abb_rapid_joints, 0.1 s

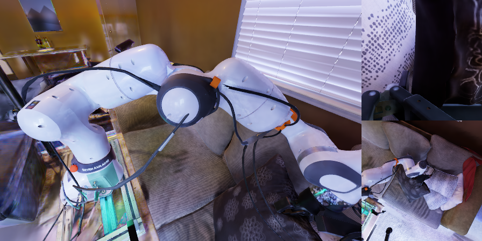R joints -33 67 -11 -61 10 111 -98, 534 -443 276, -22 15 -96, -79 55 27, 88. Camera 91 -479 878, 39 72 -58, 88 -47 0
MoveAbsJ [-32.6,66.9,-10.9,-60.8,10.4,110.8,-98.4], vmax, fine, tool0;
g_MoveTo 87.8;

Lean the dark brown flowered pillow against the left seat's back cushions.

MoveAbsJ [-31.9,63.3,-11.1,-67.9,10.1,112.4,-98.8], vmax, fine, tool0;
